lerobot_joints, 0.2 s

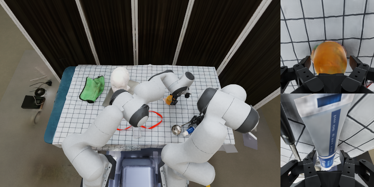R joints -26 21 -9 -140 20 120 -40, 276 -394 26, -35 54 -76, -84 -55 0, 49. L joints -42 56 -6 -71 15 117 -8, 514 -247 31, -1 19 -98, -100 2 1, 82. Camera -116 -35 1184, 50 3 -86, 6 -100 0
{"right_j1.pos": -25.8, "right_j2.pos": 21.2, "right_j3.pos": -9.3, "right_j4.pos": -139.6, "right_j5.pos": 19.7, "right_j6.pos": 120.4, "right_j7.pos": -40.4, "right_grip.pos": 58, "left_j1.pos": -41.7, "left_j2.pos": 56.1, "left_j3.pos": -6.4, "left_j4.pos": -70.6, "left_j5.pos": 14.8, "left_j6.pos": 117.4, "left_j7.pos": -7.5, "left_grip.pos": 96}

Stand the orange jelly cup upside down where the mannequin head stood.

{"right_j1.pos": -25.5, "right_j2.pos": 20.9, "right_j3.pos": -9.5, "right_j4.pos": -139.7, "right_j5.pos": 19.5, "right_j6.pos": 120.5, "right_j7.pos": -40.0, "right_grip.pos": 10, "left_j1.pos": -41.7, "left_j2.pos": 56.0, "left_j3.pos": -6.4, "left_j4.pos": -70.6, "left_j5.pos": 14.8, "left_j6.pos": 117.3, "left_j7.pos": -7.5, "left_grip.pos": 48}
